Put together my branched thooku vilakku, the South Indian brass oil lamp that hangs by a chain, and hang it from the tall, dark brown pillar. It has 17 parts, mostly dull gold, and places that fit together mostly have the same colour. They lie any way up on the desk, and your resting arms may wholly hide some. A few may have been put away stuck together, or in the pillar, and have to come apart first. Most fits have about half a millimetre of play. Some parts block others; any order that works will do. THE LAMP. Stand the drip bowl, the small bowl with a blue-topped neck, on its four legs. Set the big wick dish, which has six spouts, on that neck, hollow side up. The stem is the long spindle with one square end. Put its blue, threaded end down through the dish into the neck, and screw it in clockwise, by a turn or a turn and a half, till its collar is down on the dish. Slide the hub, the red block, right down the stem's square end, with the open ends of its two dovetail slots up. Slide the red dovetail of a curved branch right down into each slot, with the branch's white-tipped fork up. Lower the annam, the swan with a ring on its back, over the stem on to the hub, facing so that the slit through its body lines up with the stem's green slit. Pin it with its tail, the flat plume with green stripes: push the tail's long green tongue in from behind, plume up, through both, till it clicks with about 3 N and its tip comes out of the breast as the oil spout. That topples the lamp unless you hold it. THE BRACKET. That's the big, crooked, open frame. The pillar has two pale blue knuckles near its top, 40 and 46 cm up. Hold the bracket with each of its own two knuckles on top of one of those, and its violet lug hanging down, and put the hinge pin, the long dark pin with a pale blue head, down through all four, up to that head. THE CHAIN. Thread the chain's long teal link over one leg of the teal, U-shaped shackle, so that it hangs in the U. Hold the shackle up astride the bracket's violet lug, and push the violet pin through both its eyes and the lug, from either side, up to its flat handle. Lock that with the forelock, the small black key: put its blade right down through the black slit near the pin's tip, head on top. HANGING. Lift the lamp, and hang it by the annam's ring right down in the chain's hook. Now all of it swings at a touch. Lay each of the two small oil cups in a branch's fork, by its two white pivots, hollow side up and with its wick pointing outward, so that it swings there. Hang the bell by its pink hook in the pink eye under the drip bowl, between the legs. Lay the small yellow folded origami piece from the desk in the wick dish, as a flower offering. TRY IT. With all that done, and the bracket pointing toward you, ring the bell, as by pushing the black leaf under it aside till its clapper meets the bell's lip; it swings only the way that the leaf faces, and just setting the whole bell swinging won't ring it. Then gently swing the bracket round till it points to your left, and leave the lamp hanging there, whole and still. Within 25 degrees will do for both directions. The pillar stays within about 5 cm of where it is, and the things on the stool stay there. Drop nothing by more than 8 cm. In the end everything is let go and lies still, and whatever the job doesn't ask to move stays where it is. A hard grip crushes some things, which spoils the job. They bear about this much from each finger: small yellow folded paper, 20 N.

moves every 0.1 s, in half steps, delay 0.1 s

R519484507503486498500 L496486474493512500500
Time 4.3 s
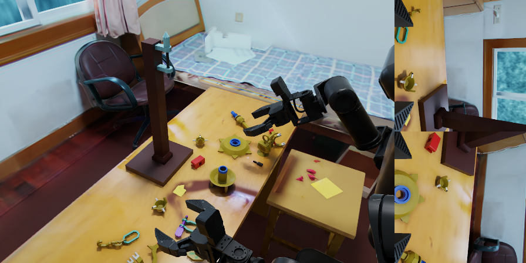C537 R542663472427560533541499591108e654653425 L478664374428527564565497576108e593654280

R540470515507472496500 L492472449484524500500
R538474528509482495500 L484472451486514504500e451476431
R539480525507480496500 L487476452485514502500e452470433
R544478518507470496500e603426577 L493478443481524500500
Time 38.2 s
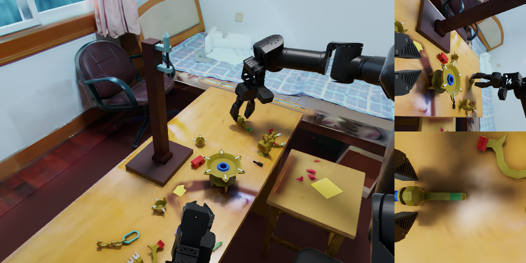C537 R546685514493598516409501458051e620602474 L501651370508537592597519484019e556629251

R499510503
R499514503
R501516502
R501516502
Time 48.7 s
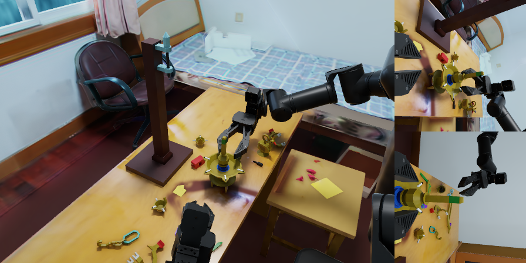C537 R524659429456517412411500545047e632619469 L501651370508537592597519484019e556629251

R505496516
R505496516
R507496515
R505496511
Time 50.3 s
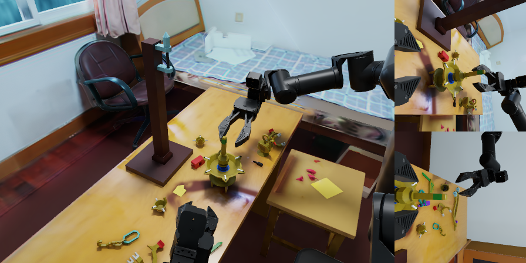C537 R524649431456533416412502547046e638608476 L501653369511537592596518481047e554629252

R493434488521498492495 L498516497498504497518
R496462493511498498500 L499514498499504498530
R497488499 L498516497501504497525
L500530496499508494535
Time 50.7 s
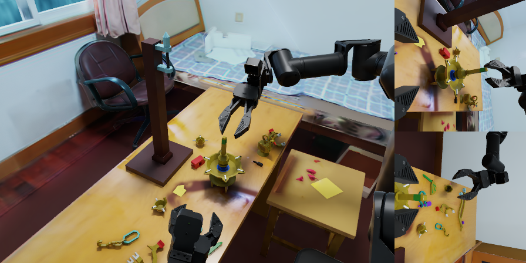C537 R523640430458541419411501546041e639601478 L501656369515537592596516478081e552630254

L501538497498512492524
L506544522498514492515
L512546547499514491506
L519542554499514491500
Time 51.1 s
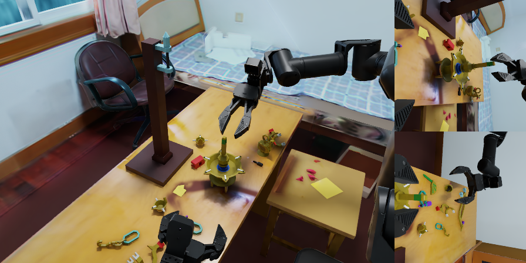C537 R523640430458541419411501546041e639601478 L503665374527536589594509467105e548634261

L519532559499510494500
L519522566500508496500
L523520568500508496500
L522520566500506496500
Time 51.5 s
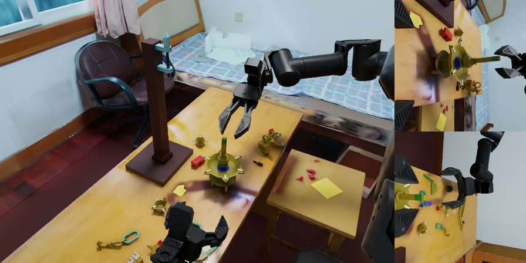C537 R523640430458542419411501546041e639601478 L507670387534536587592506462105e544640272

L522520566500506496500
L523520568500506496500
L523518568500506496500
L522518566500506496500
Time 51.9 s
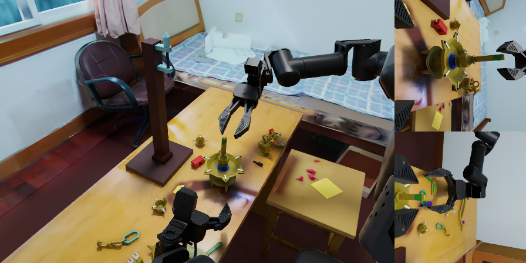C537 R523640430458542419411501546041e639601478 L512673399538535586591504459105e542644281

L519518561498506497500
L512512539
L510510531499504498500
L509512530
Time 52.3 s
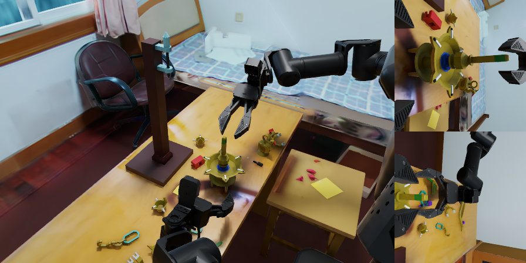C537 R523640430458542419411501546041e639601478 L515676410541534584590502455105e541646291

L512510530
L507510524499502498500
L507508519
L505508516
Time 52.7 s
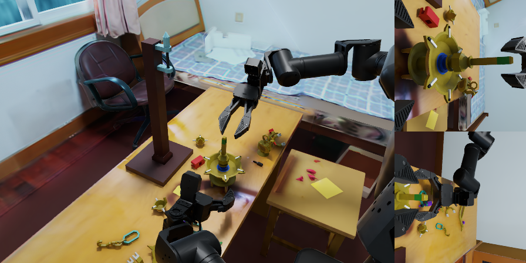C537 R523640430458542419411501546041e639601478 L516677414543534584589501454105e540647295

L506508513
L506508513499502498500
L504506514
L503504512
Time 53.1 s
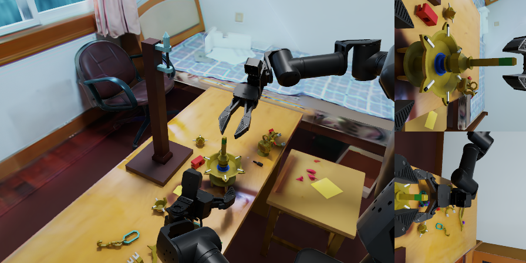C537 R523640430458542419411501546041e639601478 L517678417544534583589500454105e540648297

L504504507
L501504502
L500504500
hold
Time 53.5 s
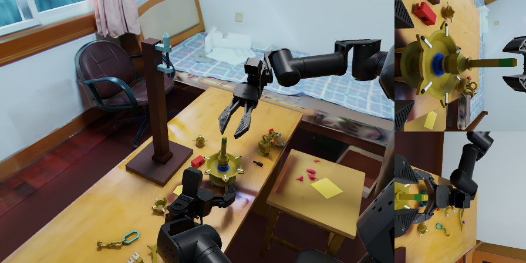C537 R523640430458542419411501546041e639601478 L518679418544534583588500453105e540648300

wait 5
L511508519499502498500
L520514532
L522514536
L513510520499500498500
L510508517
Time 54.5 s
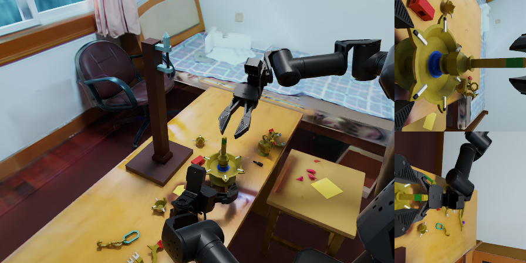C537 R523640430458542419411501546041e639601478 L521681424545534583588499453105e541649304

L508508516
L510506517
L508504514
L507504512
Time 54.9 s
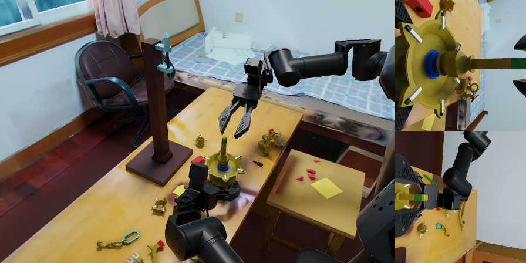C537 R523640430458542419411501546041e639601478 L523682427545534583588498453105e541649306

L506506510
L505506511
L506504510
L503500505500500500460
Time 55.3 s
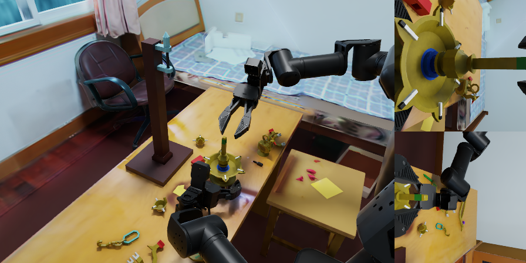C537 R523640430458542419411501546041e639601478 L524683429545534583588498453103e542649307

L501500502500500500460
L500500500500500500460
L500500500499500498460
L500500500499500498460
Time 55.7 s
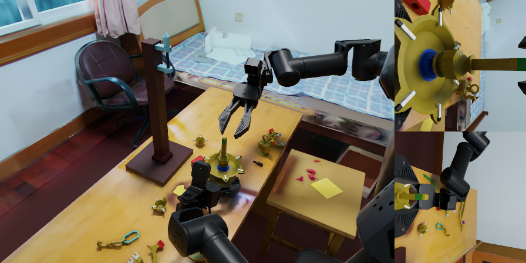C537 R523640430458542419411501546041e639601478 L524683430545534583588498453091e542649308

L500500500500500500460
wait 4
R491510482500500500493
R484518470500500500493
R486518462500500500495
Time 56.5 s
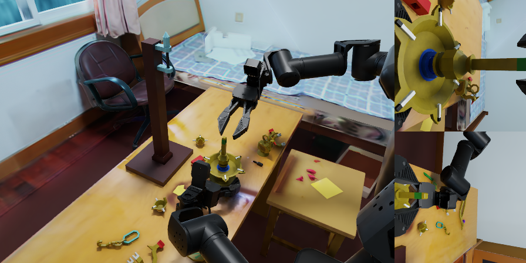C537 R521642427457542420412500547036e638602478 L524683430545534583588498453091e542649308

R488516470
R492514475
R495512480
R495510484
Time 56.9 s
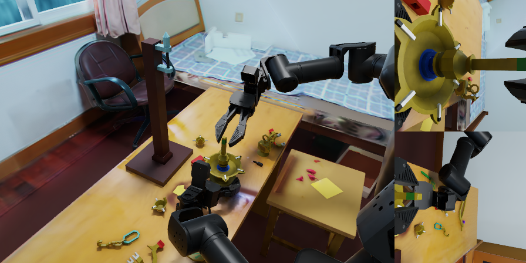C537 R519644422457542420412500547035e635604477 L524683430545534583588498453091e542649308

R496508486
R498506492499500498474
R500504496499500498474
R501502497500500500481
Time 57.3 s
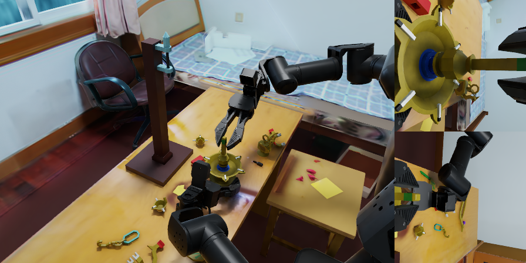C537 R519645421457542420412500547015e634604477 L524683430545534583588498453091e542649308

R501502497500500500494
hold
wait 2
R498502501500516500506
R497502502500532500500
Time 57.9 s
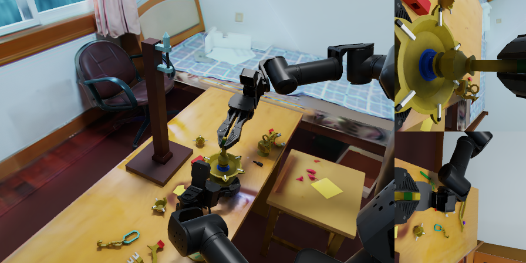C537 R518645421453542422414500551012e637604477 L524683430545534583588498453091e542649308

R500502504500536500500
R500502504500536500500
R500502504500538500500
R502502503501538497500
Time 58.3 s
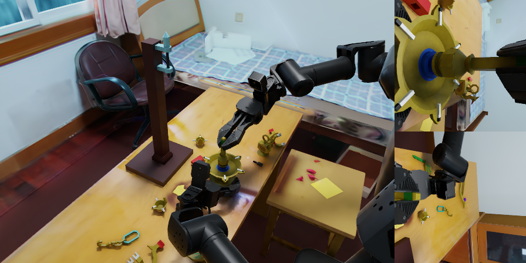C537 R517645421433541438432500573012e645602478 L524683429545534583588498453091e542649308

R502502503501536497500
R503502505500536500500
R501502506500538500500
R500502504502536499500
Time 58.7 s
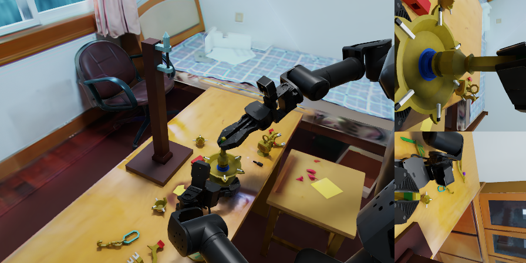C537 R517645422419541459455501589012e650602477 L524683429545534583588498453091e542649308

R502502503502536499500
R500502504500536500500
R500502504500536500500
R499500503500536500500
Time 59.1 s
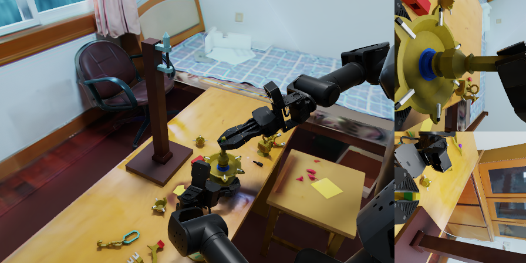C537 R517646424410542486485500599012e647607476 L524683430545534583588498453091e542649308

R501500502500536500500
R501502502500536500500
R498502501499536498500
R498502501497538499500
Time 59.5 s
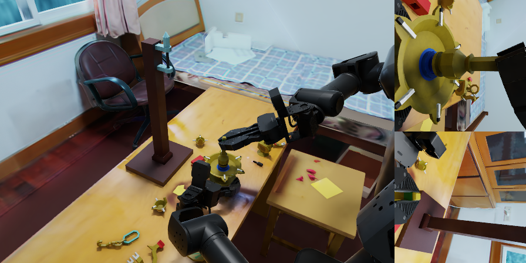C537 R517646425410542509510500600012e641614473 L524683430545534583588498453091e542649308

R500500500500536500500
R498502501500536500500
R497502499500520500500
R496502498
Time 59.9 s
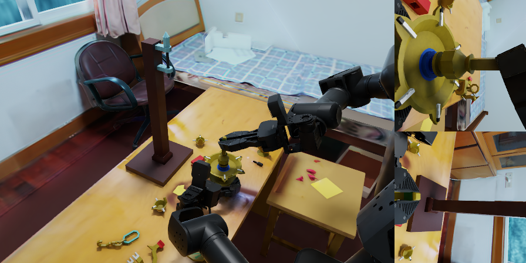C537 R517646425414542529532500595012e632622468 L524683430545534583588498453091e542649308

hold
hold
R498500501500500500520
R498500501500500500520
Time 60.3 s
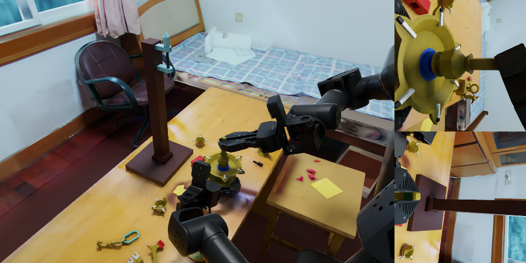C537 R517646426414542529532500595021e631623467 L524683430545534583588498453091e542649308

R499498498498500501515
R499498498498500501506
hold
hold
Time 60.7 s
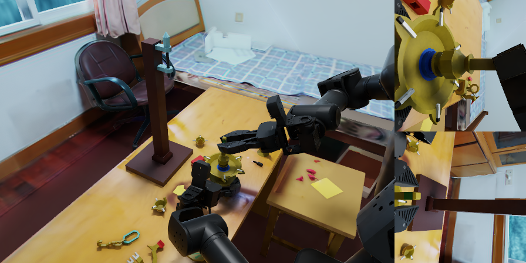C537 R517646426414542529532501595031e633622468 L524683430545534583588498453091e542649308

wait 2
R499500498500484500500
R500500496500468500500
R504498510503466501500
R502496508503466501500
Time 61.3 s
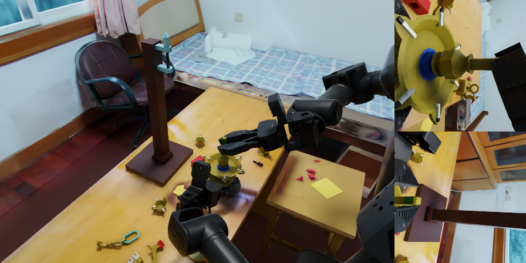C537 R517646423410542508509502600031e639616472 L524683430545534583588498453091e542649308

R502498511504466500500
R501496509503466501500
R500498512503468501500
R500498512503468501500
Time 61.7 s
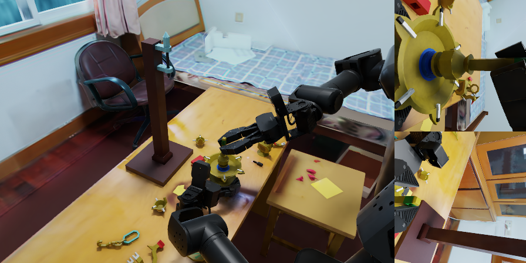C537 R517646421410542486485502599031e647608476 L524683430545534583588498453091e542649308

R500498512503466501500
R500498512503466501500
R498498513503468501500
R498498513503468501500
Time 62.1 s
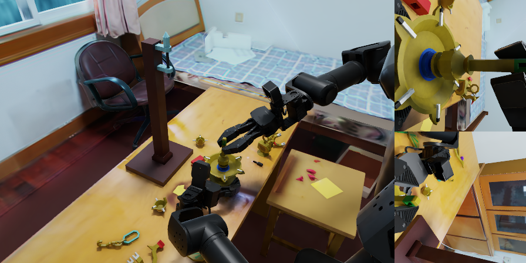C537 R517646420418542462459501591031e650603477 L524683430545534583588498453091e542649308

R498498513503468501500
R497500511503466501500
R497500507500466500500
R499500505500466500500
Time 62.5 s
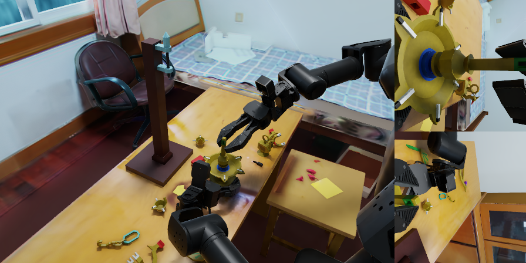C537 R518646421433542439433501574031e646602478 L524683430545534583588498453091e542649308

R499500505501466502500
R496500505501466502500
R498502504502466499495
R498500504502466499495
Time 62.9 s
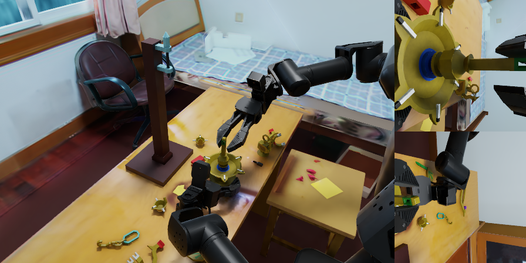C537 R519646420449542425418501557030e639603477 L524683430545534583588498453091e542649308

R498500504500466500492
R497502502500466500494
R495502503501480502483
R493500504501496502485
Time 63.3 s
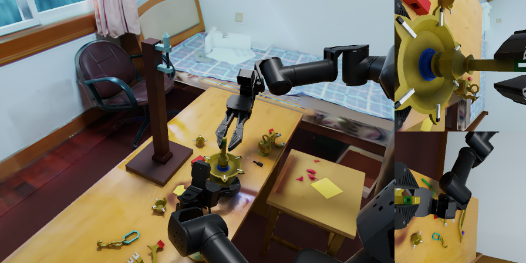C537 R519646420467542415407500537016e630605476 L524683430545534583588498453091e542649308

R499502503500500500490
hold
hold
hold
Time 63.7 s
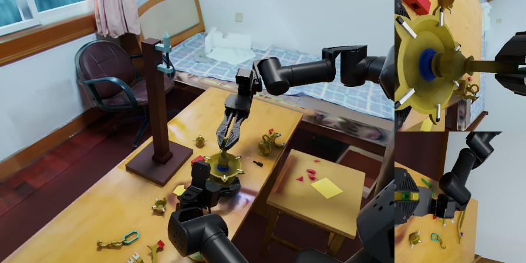C537 R519646420467542415407500537012e631605476 L524683430545534583588498453091e542649308

R497502502502516499500
R495502503502532499500
R502502503500538500505
R503502505500538500500
R504502502500536500500
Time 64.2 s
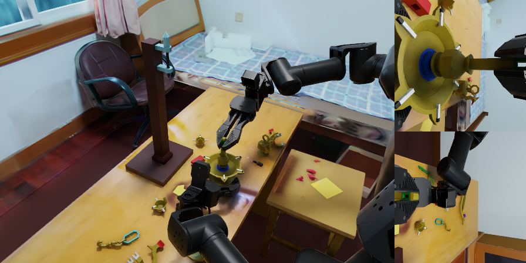C537 R517646421443542429422500562013e640603477 L524683430544534583588498453091e542649308

R504502502500534500500
R504502502499536498500
R504502502499536498500
R504502502502534499500
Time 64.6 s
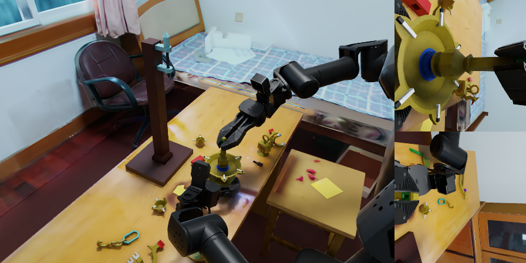C537 R517646422426541447442500581012e648602478 L524683430544534583588498453091e542649308

R504502502502536499500
R504502502500536500500
R502502503500536500500
R502502503499536498500
